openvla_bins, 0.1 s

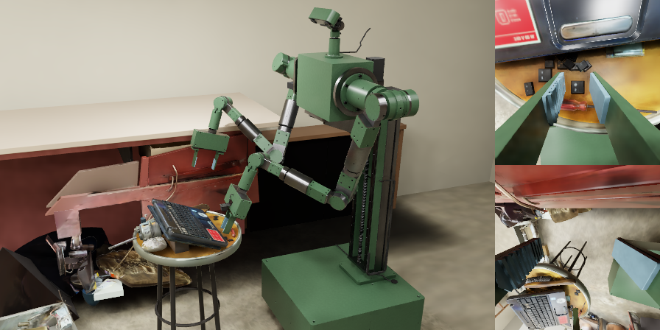R -192 1 2278, -26 94 23, 89 14 43, 86. L -82 236 1945, -39 90 22, -28 -34 90, 31. Camera 909, 0 -94 -34

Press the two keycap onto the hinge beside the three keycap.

128 128 128 128 128 128 255 129 130 126 128 131 124 89
